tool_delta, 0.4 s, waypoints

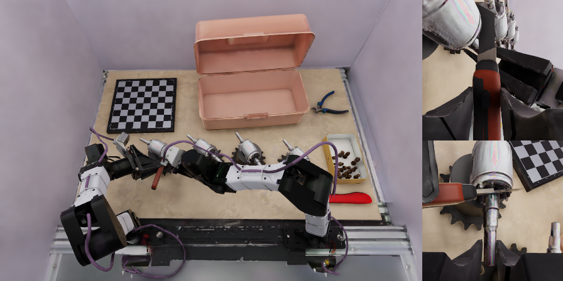R -131 881 391, -66 49 57, 44 -35 82, 16. L -202 842 356, 84 28 47, 28 -96 6, 31. Camera 977, -2 88 47, 100 3 0

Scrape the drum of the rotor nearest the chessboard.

R500500500500500500484 L525500484502512502469
